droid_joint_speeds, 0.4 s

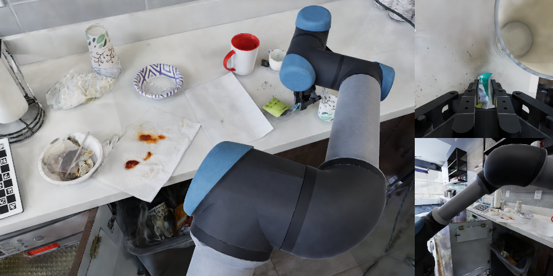R joints -221 -38 49 -107 -96 42, 711 -469 40, 1 -14 -99, -99 -12 1, 17. Camera 151 8 759, 57 -19 -80, -31 -95 0

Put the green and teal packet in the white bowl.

[0.01, -0.02, -0.09, 0.11, 0.00, 0.01, 1.00]
